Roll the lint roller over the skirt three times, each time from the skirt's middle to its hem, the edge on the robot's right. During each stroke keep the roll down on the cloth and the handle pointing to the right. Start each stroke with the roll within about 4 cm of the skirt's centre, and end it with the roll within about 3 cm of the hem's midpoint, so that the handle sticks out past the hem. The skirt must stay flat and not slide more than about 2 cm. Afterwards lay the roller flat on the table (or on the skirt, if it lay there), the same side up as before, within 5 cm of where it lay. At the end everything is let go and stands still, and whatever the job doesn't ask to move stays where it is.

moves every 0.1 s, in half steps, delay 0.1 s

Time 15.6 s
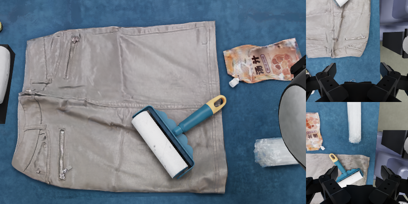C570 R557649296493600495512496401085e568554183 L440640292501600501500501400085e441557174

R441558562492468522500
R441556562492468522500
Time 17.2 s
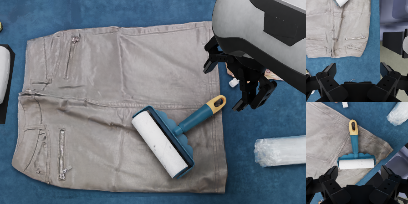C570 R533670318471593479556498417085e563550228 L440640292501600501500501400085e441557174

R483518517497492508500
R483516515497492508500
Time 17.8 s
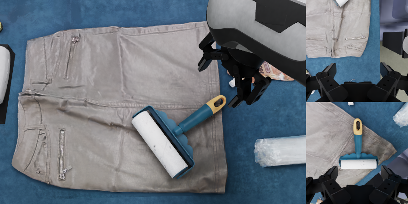C570 R532672320470593478559499419085e562551232 L440640292501600501500501400085e441557174

R494506504
R494506504
R494506504
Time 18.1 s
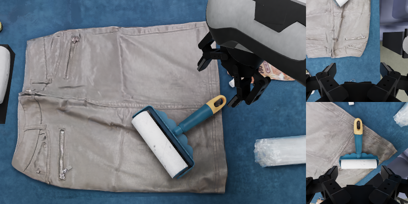C570 R531672320470593478559500419085e562551232 L440640292501600501500501400085e441557174

R496504502
R498502502
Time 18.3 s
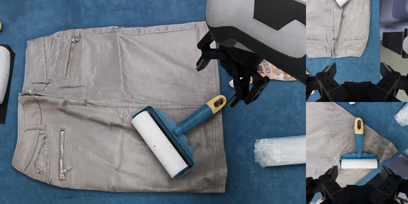C570 R531672320469592478559500419085e562551233 L440640292501600501500501400085e441557174

hold
hold
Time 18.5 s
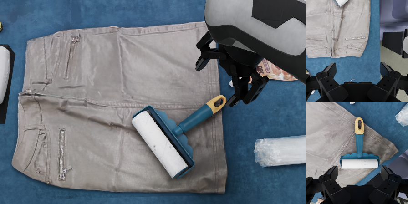C570 R531673320469592477559500419085e562551233 L440640292501600501500501400085e441557174

hold
R500498496
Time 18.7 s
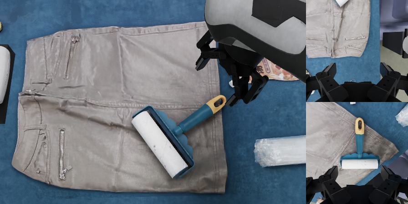C570 R531673321469592477559500419085e562551233 L440640292501600501500501400085e441557174

R500498496
R500498496
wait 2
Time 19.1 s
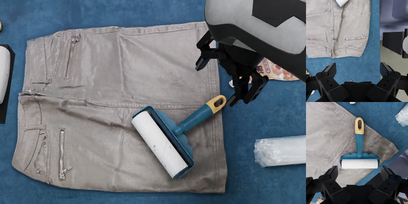C570 R531673320469592477559500419085e562551233 L440640292501600501500501400085e441557174

hold
R494514494500498500480
R487528487500498500480
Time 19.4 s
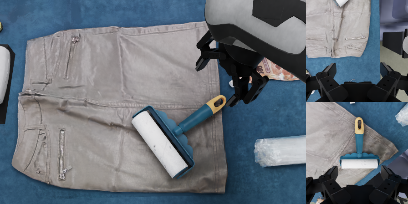C570 R531673320469592477559500419081e562551234 L440640292501600501500501400085e441557174

R477550478500500500484
R472572472500500500493
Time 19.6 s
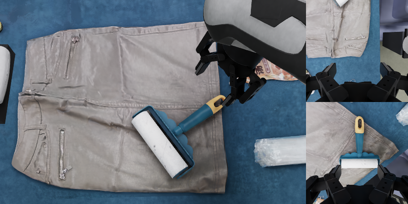C570 R529674319468592476560499420065e561551234 L440640292501600501500501400085e441557174

R468586472
R468592472
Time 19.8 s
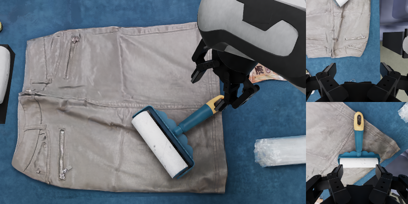C570 R527679317468591475560499420065e560552236 L440640292501600501500501400085e441557174

R470594474
R474592474504500496500
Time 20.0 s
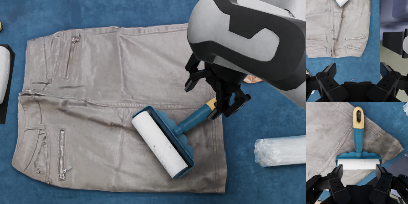C570 R524685315468591474560498420065e558553239 L440640292501600501500501400085e441557174

R477592478506500496500
R481594483506500496500
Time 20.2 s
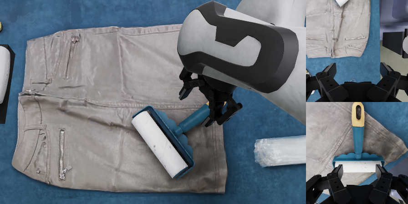C570 R522691313468591474560498420065e557554242 L440640292501600501500501400085e441557174

R489570489506500496500
R495568492506500496500
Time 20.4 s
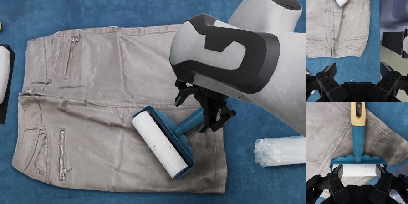C570 R520696311468591474560498420065e555556244 L440640292501600501500501400085e441557174

R498562496506500496500
R498560498506500498500
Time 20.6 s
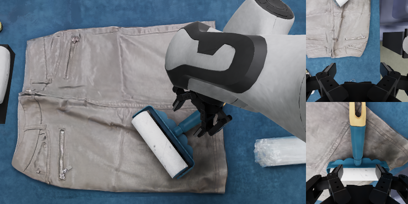C570 R520700311468591474560498420065e554557247 L440640292501600501500501400085e441557174

R500548498
R500544500506500496500
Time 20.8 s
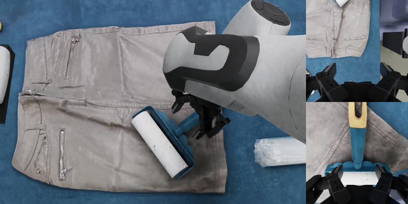C570 R519703310468591474560498420065e553558249 L440640292501600501500501400085e441557174

R502538502506502496500
R502536504506502496500
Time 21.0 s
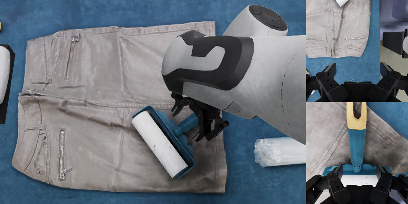C570 R519706310468591474560498420065e552559251 L440640292501600501500501400085e441557174

R502534504
R502534504
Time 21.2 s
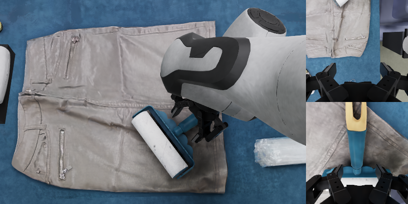C570 R519707310468591474560498420065e552560252 L440640292501600501500501400085e441557174

R502532506
R500532506
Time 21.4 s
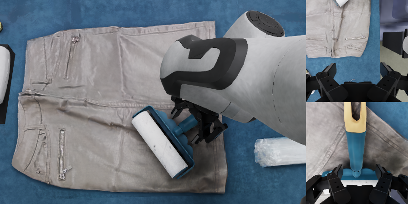C570 R519709309468591474560498420065e551560253 L440640292501600501500501400085e441557174

R499528508
R499522510
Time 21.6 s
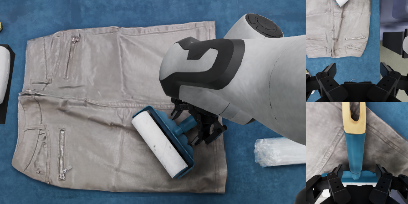C570 R519710309469591474560498420065e551561253 L440640292501600501500501400085e441557174

R501518510
R501518510
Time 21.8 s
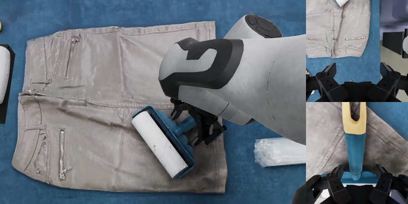C570 R519710309468591474560498420065e551561254 L440640292501600501500501400085e441557174

R501518510
R501518510
R501518510
R501516508
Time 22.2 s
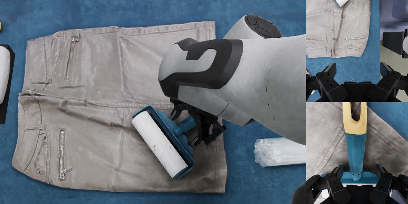C570 R519711310469592475560499420065e551561254 L440640292501600501500501400085e441557174

R504512506
R506508504
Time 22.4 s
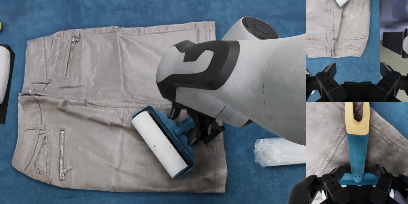C570 R519712310469592476560500420065e550562255 L440640292501600501500501400085e441557174

R508504503
R506500500
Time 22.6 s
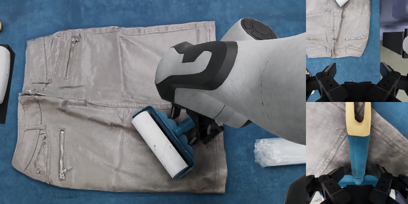C570 R519713311469592477560500420065e550562255 L440640292501600501500501400085e441557174

R504498500
R500494500
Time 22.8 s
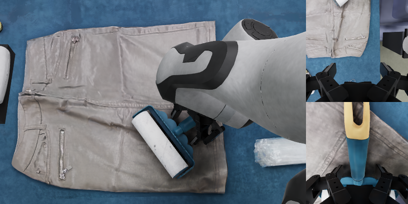C570 R519713311469592477559499420065e550562256 L440640292501600501500501400085e441557174

R500494498
R500494498
R500494498500498502460
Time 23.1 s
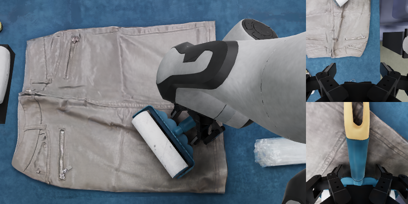C570 R519713311469592477560499420065e550562256 L440640292501600501500501400085e441557174

R500494498500498502460
R500496498498498502460
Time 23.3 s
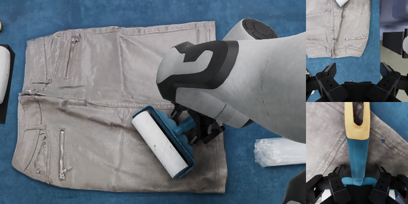C570 R520713311469592477560500420052e551562255 L440640292501600501500501400085e441557174

R500500496498498500460
R498502496498498500460
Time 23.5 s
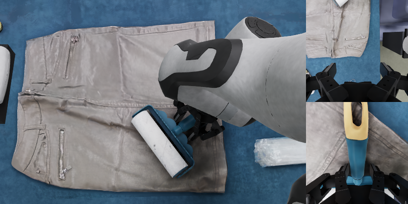C570 R520712311468592477559500420034e551562255 L440640292501600501500501400085e441557174

R496506496500498498466
R496506494498498498475
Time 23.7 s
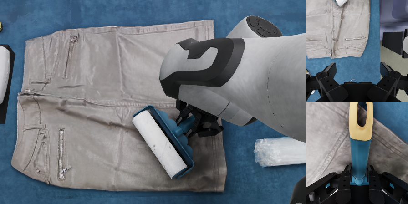C570 R520712311468592477559500420025e551562255 L440640292501600501500501400085e441557174

R496506494498498498475
R496506494498498498475
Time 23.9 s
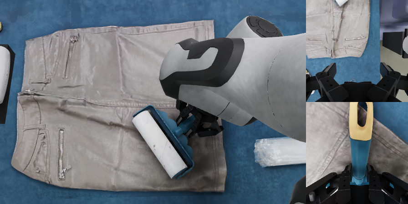C570 R520712311468592477559500420025e551562255 L440640292501600501500501400085e441557174

R496506494
R496506494
R496506494
R496506494
R496484494500498496490
R496464494502498494490
R496434498507498490490
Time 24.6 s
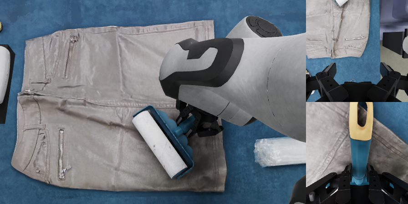C570 R520712311469592477560500420025e551561255 L440640292501600501500501400085e441557174

R494408500509500487490
R487392509511506485490
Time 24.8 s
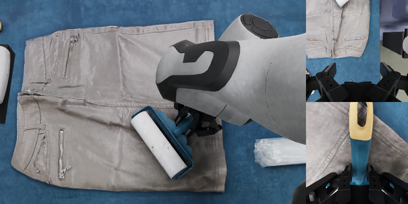C570 R519709312472593477562499421025e551560252 L440640292501600501500501400085e441557174

R481386513511512485490
R477404510509526481490
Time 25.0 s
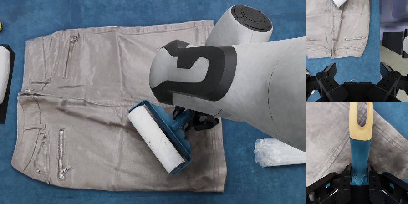C570 R516703315476595481561500421025e551558248 L440640292501600501500501400085e441557174

R477424508508536478490
R475446512508544476490
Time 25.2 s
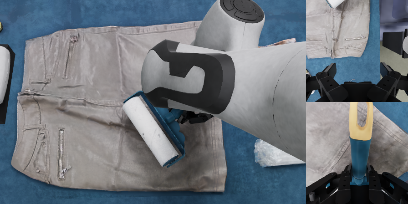C570 R514697316480597485555498417025e551556245 L440640292501600501500501400085e441557174

R470460522510548477490
R465470536512550475490
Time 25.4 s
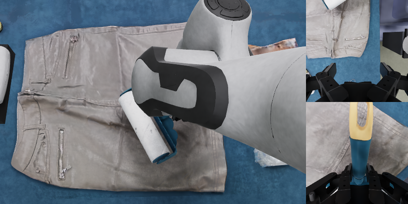C570 R511696317484598488546496411025e551556243 L440640292501600501500501400085e441557174

R459474545512552475490
R460480549512552475490
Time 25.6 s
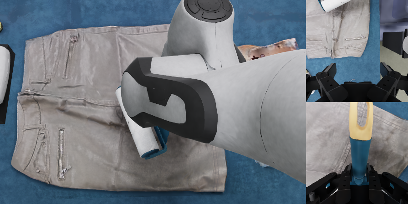C570 R508694319490599492535496406025e549556243 L440640292501600501500501400085e441557174

R462488551512552475490
R466500550512548479490
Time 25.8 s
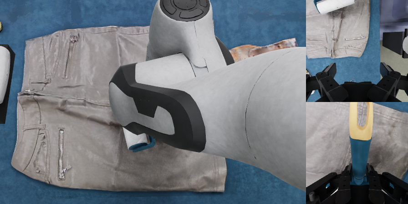C570 R504694321495600495523496403025e547557244 L440640292501600501500501400085e441557174

R471508548509544481490
R483506539507532486490
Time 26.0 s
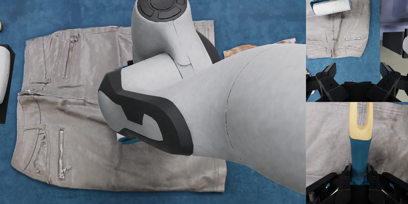C570 R501695324500600498513498401025e544558245 L440640292501600501500501400085e441557174

R492510531505520490490
R498510526504512494490
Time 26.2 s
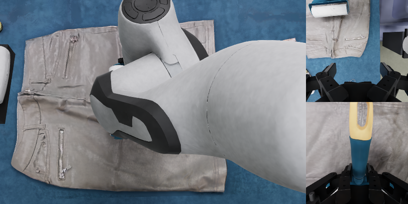C570 R499697325502600498508498400025e542560247 L440640292501600501500501400085e441557174

R502508522504510496490
R502504522504508496490
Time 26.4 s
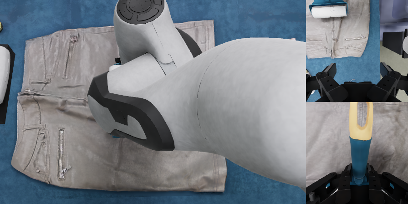C570 R499699326503600498507498400025e541561249 L440640292501600501500501400085e441557174

R501502520504506498490
R499500520506506498490
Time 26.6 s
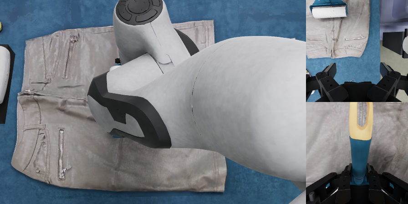C570 R499701326503600497506497400025e540562250 L440640292501600501500501400085e441557174

R499500520506506498490
R499500520506506498490
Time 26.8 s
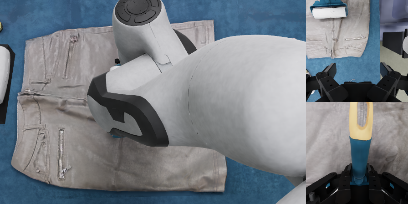C570 R499702327503600498506497400025e539563251 L440640292501600501500501400085e441557174

R499496518506504500490
R501490518506504500490
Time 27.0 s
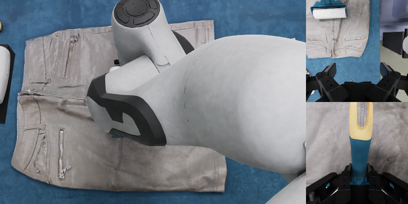C570 R498703327504600498506498400025e538563251 L440640292501600501500501400085e441557174

R503486516506504500490
R503484514504504500490
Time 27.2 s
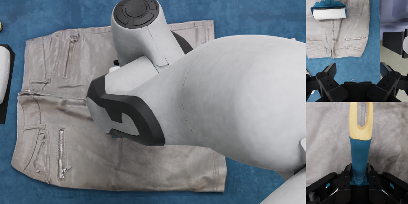C570 R498703327503600498506498400025e538564252 L440640292501600501500501400085e441557174

R503484514504504500490
R503484514504504500490
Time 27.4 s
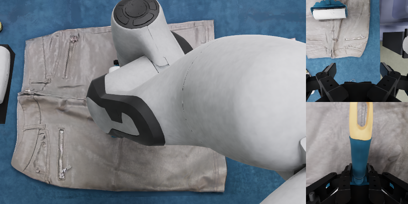C570 R498703327503600498506498400025e538564252 L440640292501600501500501400085e441557174

R505486512504504498490
R503488508
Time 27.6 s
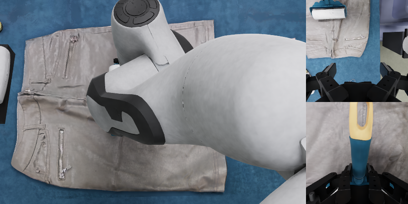C570 R498703329503600499505499400025e538564252 L440640292501600501500501400085e441557174

R504490502
R500492498
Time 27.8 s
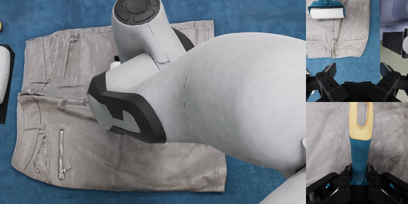C570 R498702330504600500504500400025e538564252 L440640292501600501500501400085e441557174

R500494494
R500494494
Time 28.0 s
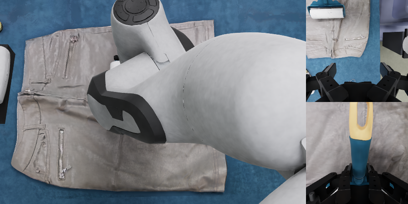C570 R498702330504600500504500400025e538564252 L440640292501600501500501400085e441557174

R502494496
R504496496
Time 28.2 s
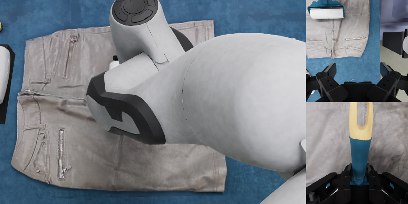C570 R498702330504600500504500400025e538563251 L440640292501600501500501400085e441557174

R504498494
R504498494
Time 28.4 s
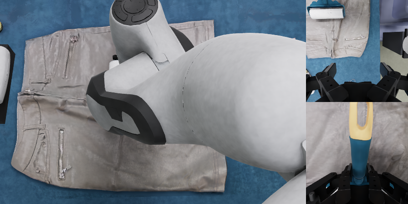C570 R498701330504600501504500400025e538563251 L440640292501600501500501400085e441557174

R505500492
R503500492
R502500494
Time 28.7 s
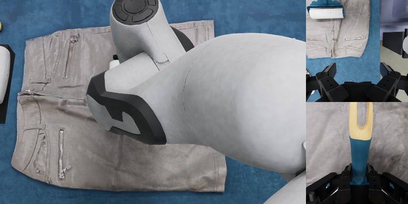C570 R498701330504600500504500400025e538563251 L440640292501600501500501400085e441557174

R502500496
hold
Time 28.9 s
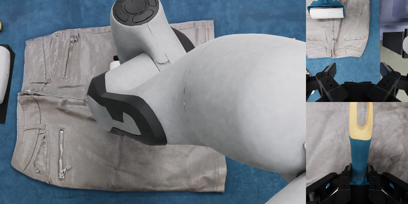C570 R498702329504600500504500400025e538563251 L440640292501600501500501400085e441557174

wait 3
R500518500500500496490
R500534500499500490490
